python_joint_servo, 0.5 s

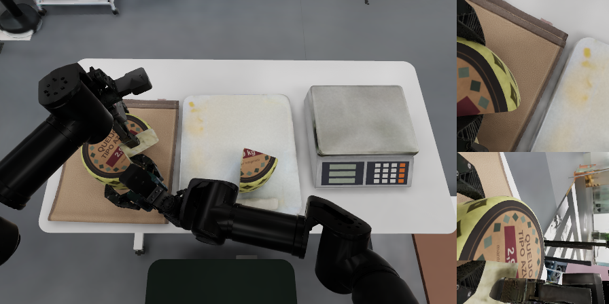R joints -46 -6 87 -81 -50 13 -22, 419 288 88, 51 75 -42, 83 -56 0, 82. L joints -58 39 -61 -81 -10 58 -73, 541 258 85, 7 -16 -99, -91 -43 0, 86. Camera 170 -9 866, 37 0 -93, 2 -100 1
right.servo_j([-0.797, -0.103, 1.512, -1.408, -0.881, 0.234, -0.386])
right.gripper.move(0.082)
left.servo_j([-1.015, 0.678, -1.058, -1.409, -0.168, 1.020, -1.270])
left.gripper.move(0.086)

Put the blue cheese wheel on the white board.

right.servo_j([-0.732, -0.183, 1.455, -1.523, -0.896, 0.233, -0.599])
right.gripper.move(0.041)
left.servo_j([-1.088, 0.534, -1.156, -1.312, -0.203, 0.879, -1.312])
left.gripper.move(0.049)
